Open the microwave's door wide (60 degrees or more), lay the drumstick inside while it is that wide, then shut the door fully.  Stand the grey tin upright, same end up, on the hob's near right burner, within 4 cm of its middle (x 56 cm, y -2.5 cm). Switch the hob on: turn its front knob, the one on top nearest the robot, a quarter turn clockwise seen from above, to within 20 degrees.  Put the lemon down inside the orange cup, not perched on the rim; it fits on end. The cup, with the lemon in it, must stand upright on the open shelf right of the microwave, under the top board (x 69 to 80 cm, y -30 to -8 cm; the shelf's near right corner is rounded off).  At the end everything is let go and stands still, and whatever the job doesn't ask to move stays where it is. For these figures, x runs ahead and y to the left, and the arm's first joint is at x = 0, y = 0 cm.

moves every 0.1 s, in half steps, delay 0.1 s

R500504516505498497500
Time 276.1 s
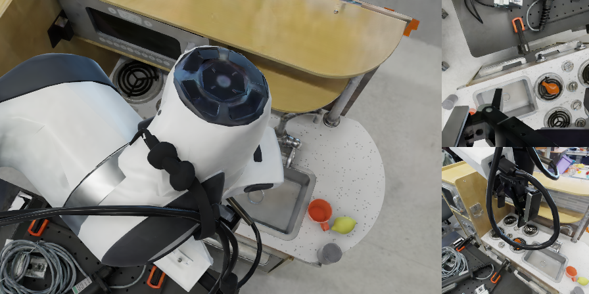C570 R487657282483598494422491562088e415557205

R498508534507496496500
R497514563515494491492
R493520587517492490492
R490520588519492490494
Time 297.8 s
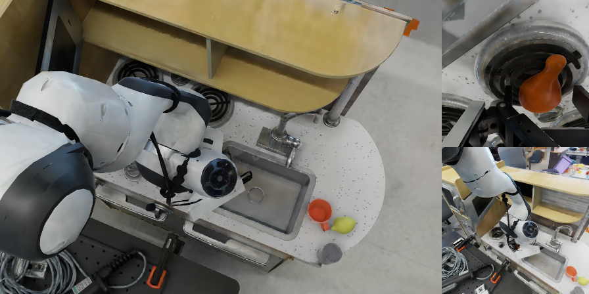C570 R475764336472589536415495447068e443608280

hold
hold
R498498500500500500460
R498498500500500500460
R498498500500500500460
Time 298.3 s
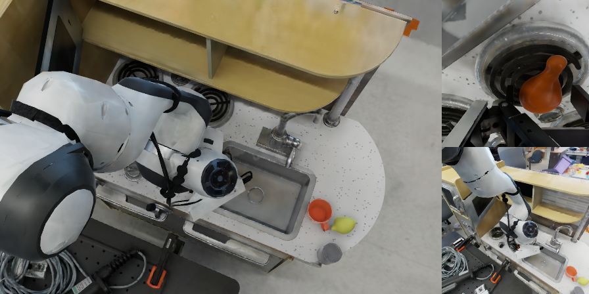C570 R475764336472589536415495447056e443608280

R500498500500500500460
R500498500500500500460
R499500498500500500460
R499500498500500500460
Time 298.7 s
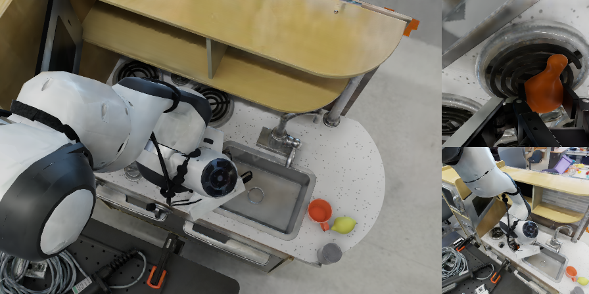C570 R475764336472589537415495447042e443608280

R499500498500500500460
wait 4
R499482498
R499464498
R502422499500502500490
R504382499500506500490
R506348500502514500490
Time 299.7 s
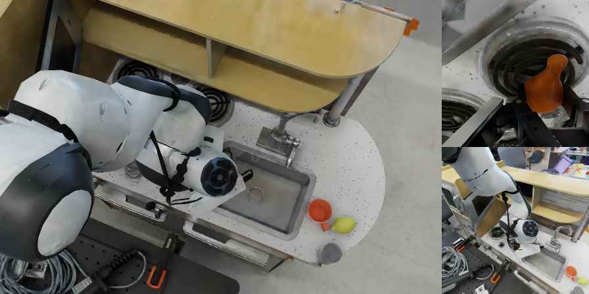C570 R477759338473588538415497448042e442604278

R506326500502520500490
R492326506506530501490
R478332513508538502490
R464350522511544505490
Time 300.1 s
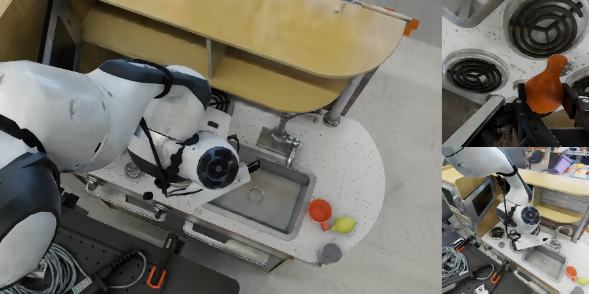C570 R481737342480587546409501459042e439590270

R455366530513548505490
R450380535516548508490
R451390537518548509490
R455396540522548512490
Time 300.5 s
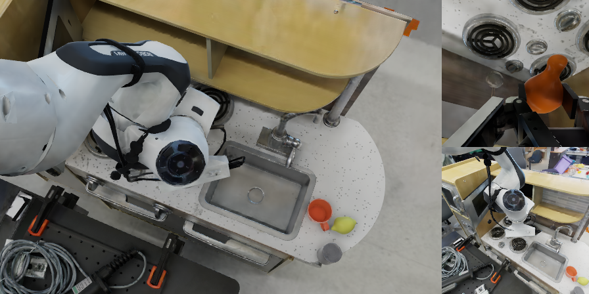C570 R476719349492582557402503483042e432579263

R460396544524546512490
R464396545526542511490
R466396547528540511490
R471404559528538511490
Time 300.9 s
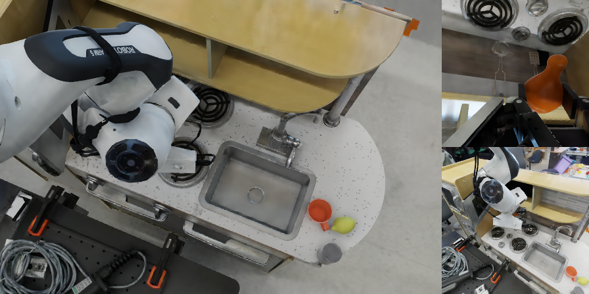C570 R471706356503573568400497507042e427574259

R476410572528534511490
R490438588523526508490
R504462598516518504490
R511482579510510500490
